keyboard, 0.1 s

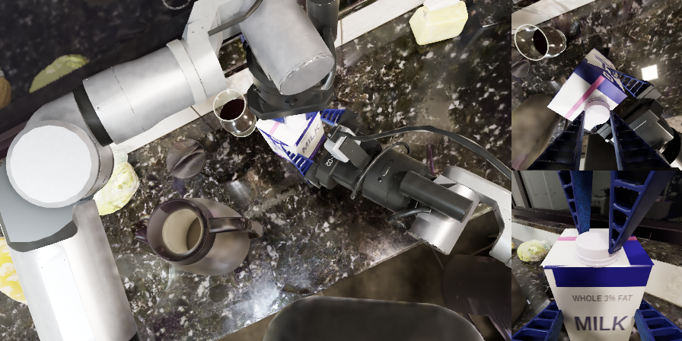R -86 850 250, -83 17 53, 54 0 84, 75. L -80 767 247, -5 100 2, 99 5 14, 34. Camera 984, -18 96 20, 98 18 0

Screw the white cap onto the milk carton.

R> x10 L> x11
